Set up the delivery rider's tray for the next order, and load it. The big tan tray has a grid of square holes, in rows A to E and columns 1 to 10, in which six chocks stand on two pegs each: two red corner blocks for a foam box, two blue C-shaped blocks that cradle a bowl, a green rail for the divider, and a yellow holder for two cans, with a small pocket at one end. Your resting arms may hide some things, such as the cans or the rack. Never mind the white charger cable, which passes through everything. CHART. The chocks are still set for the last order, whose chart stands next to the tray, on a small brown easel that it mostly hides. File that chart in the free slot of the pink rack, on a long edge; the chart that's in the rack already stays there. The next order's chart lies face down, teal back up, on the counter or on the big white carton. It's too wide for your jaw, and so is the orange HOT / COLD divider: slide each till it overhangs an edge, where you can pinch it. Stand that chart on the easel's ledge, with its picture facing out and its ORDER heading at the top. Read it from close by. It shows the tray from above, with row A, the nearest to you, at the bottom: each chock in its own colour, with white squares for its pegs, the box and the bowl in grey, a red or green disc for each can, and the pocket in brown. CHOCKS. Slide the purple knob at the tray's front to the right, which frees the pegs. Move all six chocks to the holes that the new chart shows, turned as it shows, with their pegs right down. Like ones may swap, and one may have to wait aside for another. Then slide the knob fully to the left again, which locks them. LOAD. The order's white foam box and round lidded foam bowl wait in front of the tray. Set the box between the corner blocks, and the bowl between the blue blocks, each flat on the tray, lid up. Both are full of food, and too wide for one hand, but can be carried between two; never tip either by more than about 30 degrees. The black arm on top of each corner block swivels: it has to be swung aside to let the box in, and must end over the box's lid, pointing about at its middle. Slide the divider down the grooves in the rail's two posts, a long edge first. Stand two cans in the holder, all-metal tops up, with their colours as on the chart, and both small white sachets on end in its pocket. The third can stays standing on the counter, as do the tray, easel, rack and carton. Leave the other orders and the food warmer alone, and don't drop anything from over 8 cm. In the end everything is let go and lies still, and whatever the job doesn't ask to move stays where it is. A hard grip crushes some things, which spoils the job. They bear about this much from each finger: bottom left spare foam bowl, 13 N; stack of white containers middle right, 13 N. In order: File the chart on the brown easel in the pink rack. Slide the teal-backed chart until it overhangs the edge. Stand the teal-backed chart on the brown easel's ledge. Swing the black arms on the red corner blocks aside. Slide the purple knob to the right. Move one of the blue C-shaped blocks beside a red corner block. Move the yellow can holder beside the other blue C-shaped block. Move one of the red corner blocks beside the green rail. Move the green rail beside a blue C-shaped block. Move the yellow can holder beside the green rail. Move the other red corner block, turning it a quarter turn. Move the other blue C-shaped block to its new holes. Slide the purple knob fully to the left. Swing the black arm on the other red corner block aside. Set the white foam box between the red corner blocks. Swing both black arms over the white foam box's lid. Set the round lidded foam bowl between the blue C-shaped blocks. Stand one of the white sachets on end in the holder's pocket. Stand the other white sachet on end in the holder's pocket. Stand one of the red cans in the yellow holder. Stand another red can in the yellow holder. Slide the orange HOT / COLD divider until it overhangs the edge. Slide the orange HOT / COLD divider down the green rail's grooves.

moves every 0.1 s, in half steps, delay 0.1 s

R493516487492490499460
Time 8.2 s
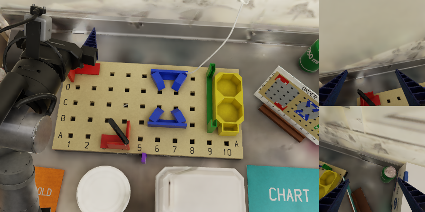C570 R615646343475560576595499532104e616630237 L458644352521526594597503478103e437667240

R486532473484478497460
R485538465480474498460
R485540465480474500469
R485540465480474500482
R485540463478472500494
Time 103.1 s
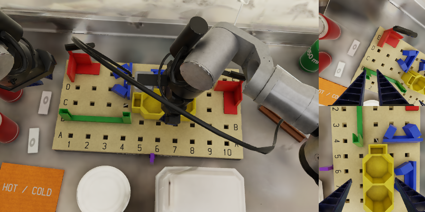C570 R513687321463593502504500600092e580614275 L440671330505596527591485539024e398611262

R531508514499502508500 L513538535497530512500
R512506505 L513538533497530510500
R496500498 L515536533497532510500
R496500498 L513536535495532510500
Re498512498 L515536535495530510500
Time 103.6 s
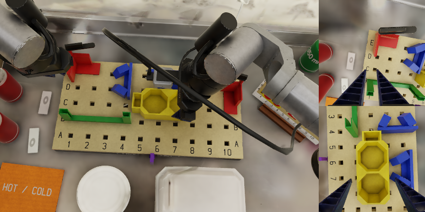C570 R518688323460592502505500600092e585616273 L444681338502597523600496509024e408615270

Re498512498 L513534533497528510500
R498502498 L505520518498516506500
L498506506
L496500502
hold
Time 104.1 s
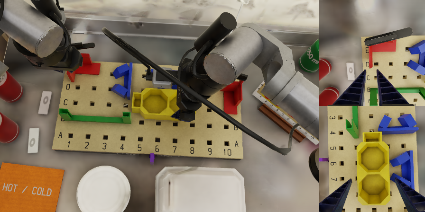C570 R517688323459591501505501600092e585617273 L446685342501598521600500496024e415617274

hold
hold
hold
hold
R492516501
R488528501
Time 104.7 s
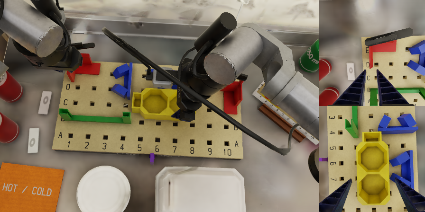C570 R517689323459591502505500600092e584618273 L446685342501598521600500496024e415617274

R488530499
R494516500
R494514498
R494516500
R494518498
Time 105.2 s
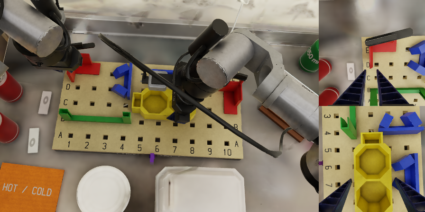C570 R514694323459591501505501600092e582620273 L446685342501598521600500496024e414617274

R494514500
R494514500
R494514500
R496512500
R498506500500500500460
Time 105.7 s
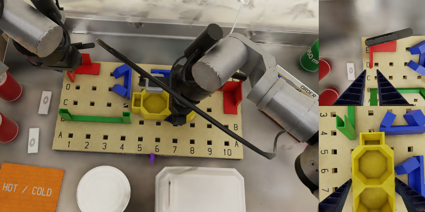C570 R513697323459591501505501600092e581622273 L446685342501598521600500496024e414617274

R500502500500500500460
R500502500500500500460
R500502500500500500460
R500502500500500500460
R500502500500500500460
